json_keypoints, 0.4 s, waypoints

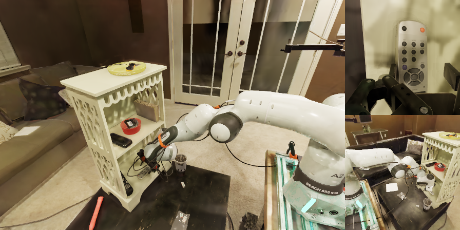R 773 -35 109, 41 19 -89, 91 -18 38, 72. Camera 254 561 963, 39 -76 -51, -90 -44 -3
{"arm": {"points": [724.6, -57.8, 215.9, 731.7, -26.4, 91.5, 815.3, -42.7, 126.1]}}

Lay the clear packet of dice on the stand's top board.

{"arm": {"points": [682.2, -54.0, 252.1, 682.5, -21.0, 124.6, 781.0, -39.7, 166.2]}}
